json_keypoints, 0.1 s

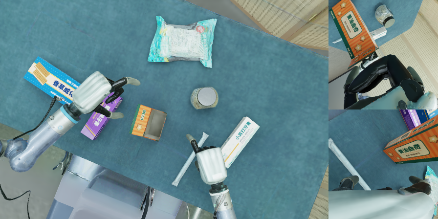R 365 -195 128, 8 57 -81, 65 59 48, 99, tips -12 73 131, -25 162 132, -25 77 86, -40 78 73, -56 70 69. L 433 38 303, 12 -88 -47, 86 -14 49, 97, tips 11 68 133, 25 154 140, 32 71 99, 44 75 81, 57 70 67. Camera 407 -81 1086, 5 2 -100, 39 -92 0
{"right": {"points": [355.0, -263.7, 226.1, 326.3, -229.8, 99.8, 403.5, -159.7, 157.1], "thumb": [-12.0, 73.5, 130.8], "index": [-24.9, 161.7, 132.5], "middle": [-25.4, 77.0, 86.0], "ring": [-40.4, 78.0, 73.5], "little": [-56.4, 69.8, 68.8]}, "left": {"points": [418.3, 142.8, 359.1, 483.1, 29.4, 331.7, 382.0, 45.9, 274.8], "thumb": [11.3, 68.5, 133.2], "index": [24.9, 154.0, 140.4], "middle": [32.0, 70.6, 98.5], "ring": [43.9, 74.7, 80.8], "little": [57.3, 70.3, 67.1]}}

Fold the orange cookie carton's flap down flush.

{"right": {"points": [358.0, -260.8, 226.3, 328.2, -226.6, 99.5, 407.4, -154.9, 159.3], "thumb": [-11.9, 73.6, 130.8], "index": [-24.9, 161.5, 132.5]}, "left": {"points": [418.9, 135.7, 357.5, 485.8, 21.4, 333.5, 381.4, 38.1, 272.7], "thumb": [11.3, 68.7, 133.1], "index": [25.0, 153.1, 140.6]}}
